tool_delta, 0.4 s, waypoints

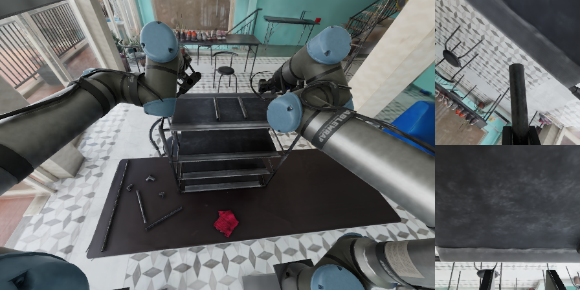R 225 322 580, -9 75 65, -99 0 -13, 46. L -137 295 621, -6 62 79, -70 53 -47, 15. Camera 952, 5 76 65, 100 -6 0

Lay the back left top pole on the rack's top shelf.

R460374500499470498501 L565467489483504411485
